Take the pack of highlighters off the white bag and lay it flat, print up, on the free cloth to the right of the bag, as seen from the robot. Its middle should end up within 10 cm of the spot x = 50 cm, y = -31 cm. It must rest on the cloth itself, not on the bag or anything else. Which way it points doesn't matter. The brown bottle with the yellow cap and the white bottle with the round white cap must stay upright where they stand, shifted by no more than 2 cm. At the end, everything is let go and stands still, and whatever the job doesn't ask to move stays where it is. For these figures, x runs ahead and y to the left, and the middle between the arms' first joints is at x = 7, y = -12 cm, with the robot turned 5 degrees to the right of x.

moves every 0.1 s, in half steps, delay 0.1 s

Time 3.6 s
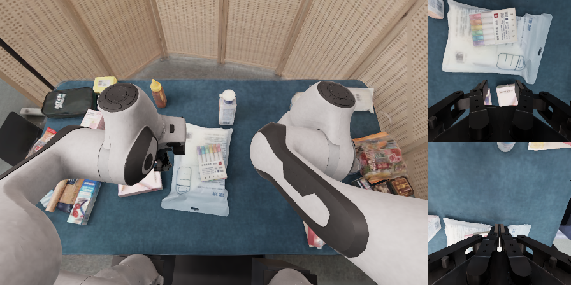C569 R540669300481598494506495400001e563550201 L469669302508600500506500400045e439551200

R439576537497492514500 L547576506500490494500
R450564530497492510499 L538566503500492496500
R452570530497492510499 L538570503500492496500
R450574532497492510499 L538574503500490496500
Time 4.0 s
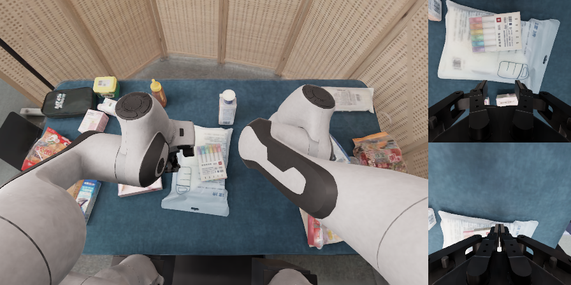C569 R533678303475597492510495401001e561550212 L474678303509600501509500400045e441550208

R448576532497492512499 L538576503500490494500
R454570530497494510499 L534568501500492494500
R460564527499494508499 L530564500500492496500
R466556525499494508499 L526554500500492496500
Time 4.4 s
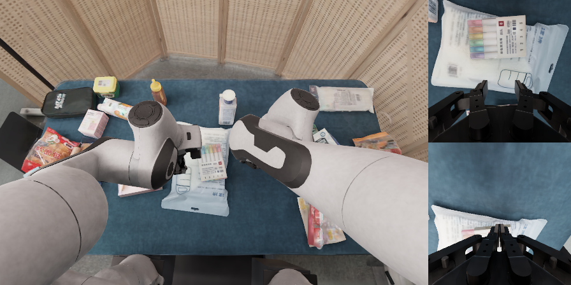C569 R527687306471595490513494401001e559552223 L478686304511599502512501401045e444550217

R468548523498494506499 L524548500500492498500
R472540520500496506499 L522540500500494498500
R475534518500496506499 L520536500500494498500
R479530514 L520530502500494496500
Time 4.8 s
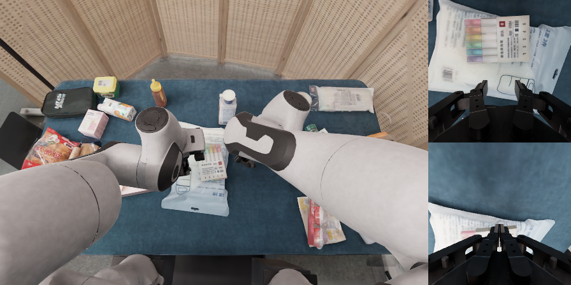C569 R523692308468594489515494401001e557554230 L480691304511599502513501401045e445550223

R481528512 L520528502500494496500
R483528511 L520526502
R481526512500498504499 L520526502
R483524509 L518524503
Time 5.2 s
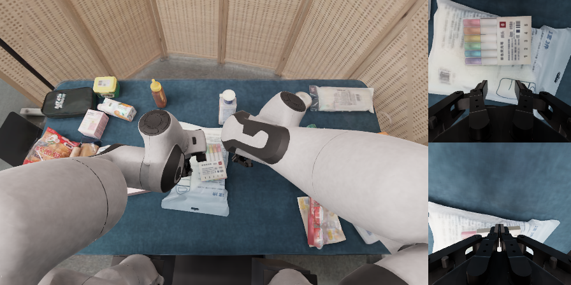C569 R522695309467594489516494401001e556555233 L481693304512599502515501401045e446551226

R487520509 L516520503
R491516507 L514516503
R493512507 L514512503
R492510505 L512510503
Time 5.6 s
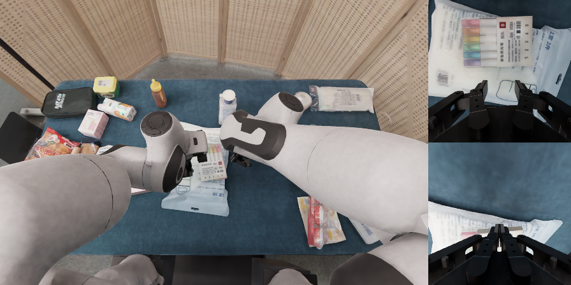C569 R521696310466593488516493402001e556556235 L482695304512599502515501401045e447551228

R492510505 L510510501
R492510505 L508508499
R494508504 L504504500
R496506502
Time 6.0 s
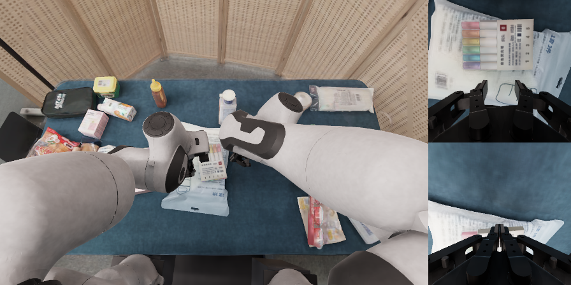C569 R520697310466593488517494402001e556556235 L483696304513599502516500401045e447551229

R498504502
hold
hold
hold
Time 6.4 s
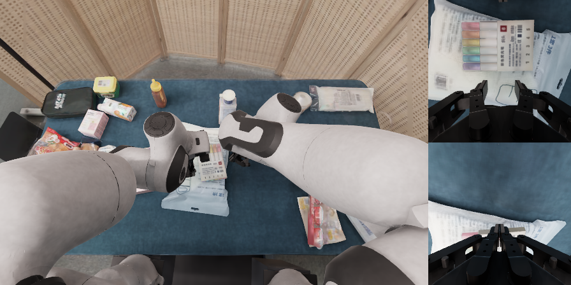C569 R520698310466593488517494402001e555557236 L483696304513599502516500401045e447552230

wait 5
R494512504504502498499 L499516508504502498500
R489526511508502495499 L497534516508502495500
R487536507506502496499 L501546514506504496500
R488544501 L502556506
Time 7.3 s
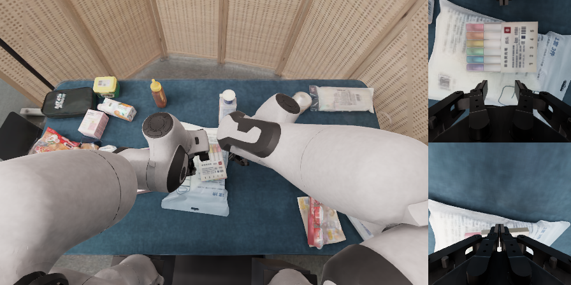C569 R519699312467594492516497401001e554558237 L483697307515599506517503402045e448552232

R492538497 L504548500
R498530498 L508536501
R498518502 L508522503
R498508504 L511514507
